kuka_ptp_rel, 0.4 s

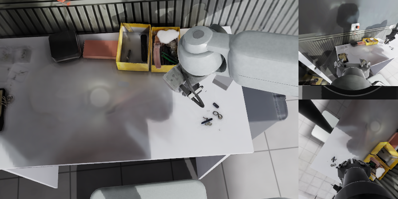R joints 48 50 -90 105 16 -26 -66, 461 -127 61, 11 0 -99, 80 59 9, 14. L joints 133 -48 -112 -122 -52 35 49, 297 449 200, 75 -32 -58, -38 -93 2, 89. Camera 112 4 915, 36 -3 -93, -9 -100 0

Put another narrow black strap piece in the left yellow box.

R: PTP_REL {A1 0.70, A2 -2.39, A3 -1.48, A4 2.59, A5 0.95, A6 -2.69, A7 0.58}
R: GRIP(12.7)
